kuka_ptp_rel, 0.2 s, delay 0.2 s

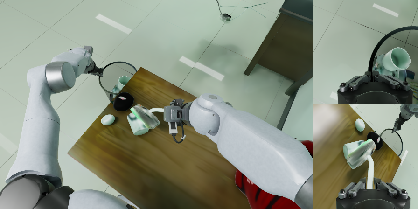R joints -113 -73 83 105 57 -13 -30, 448 121 246, 21 50 -84, 71 51 48, 19. L joints 157 46 -41 -35 -158 30 14, 567 643 -73, 33 8 -94, 41 -91 7, 5. Camera 132 -36 980, 38 25 -89, 55 -83 0

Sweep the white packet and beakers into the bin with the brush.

R: PTP_REL {A1 1.78, A2 1.32, A3 -0.90, A4 3.48, A5 -6.66, A6 4.08, A7 0.83}
R: GRIP(0.0)
L: GRIP(0.0)
